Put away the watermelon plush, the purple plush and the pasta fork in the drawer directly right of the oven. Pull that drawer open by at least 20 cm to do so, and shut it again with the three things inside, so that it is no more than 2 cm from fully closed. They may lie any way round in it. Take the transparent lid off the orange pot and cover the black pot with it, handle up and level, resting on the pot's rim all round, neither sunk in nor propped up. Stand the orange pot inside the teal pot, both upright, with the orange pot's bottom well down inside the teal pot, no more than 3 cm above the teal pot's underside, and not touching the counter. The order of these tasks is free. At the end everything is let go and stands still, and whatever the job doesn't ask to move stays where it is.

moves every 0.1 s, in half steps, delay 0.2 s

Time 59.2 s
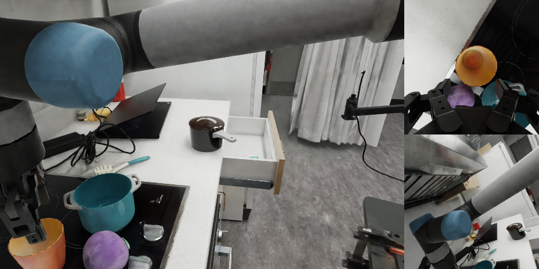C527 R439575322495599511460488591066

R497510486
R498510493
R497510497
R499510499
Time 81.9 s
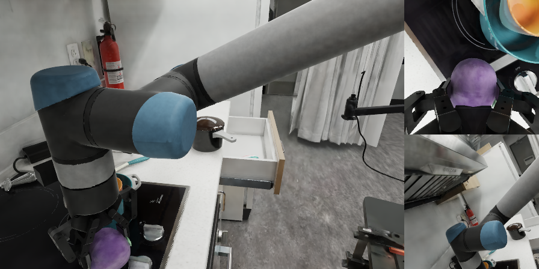C527 R462592328500600500564500577058

R588358550489498503490
R598362553487496502490
R605364555487496502490
R581398543490498502490
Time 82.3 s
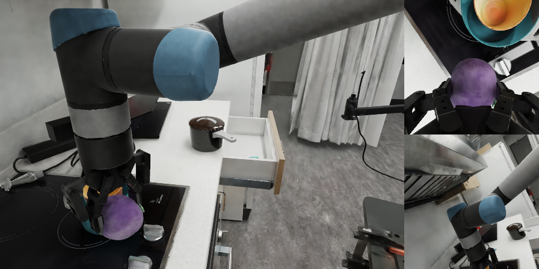C527 R470575333499600496563504578058

R558432529494498500490
R535462519
R517482511
R510492507
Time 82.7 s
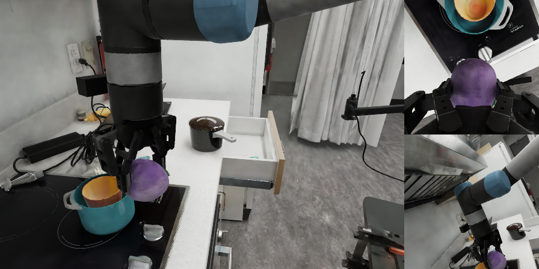C527 R479563338498600492562507578058

R504498504
R503500503
hold
hold
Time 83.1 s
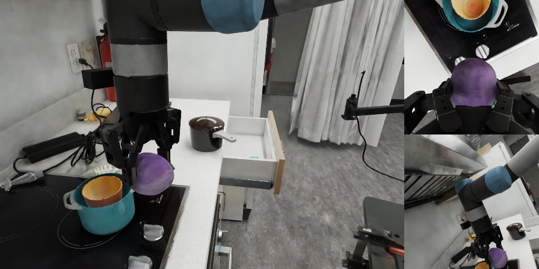C527 R480562338499600492562507578058

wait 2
R497502509
R497502530500498500490
R495502567501494501490
R494504612501490501490
R497508661503486503490
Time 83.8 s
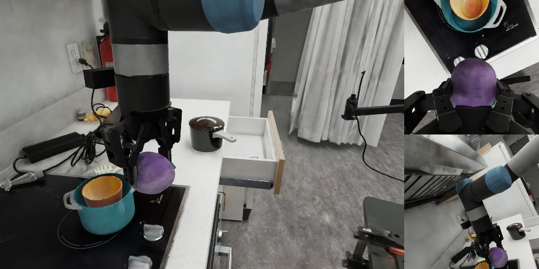C527 R481562340499600492561507579058

R504510709503482503490
R517512751504478504490
R517512705503482503490
R532514732506480503490
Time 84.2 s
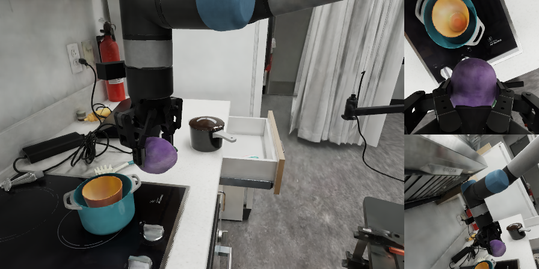C527 R481563360498600493556507582058

R552516757506478503490
R545514709504482501490
R567516744504478501490
R595520770504476501490
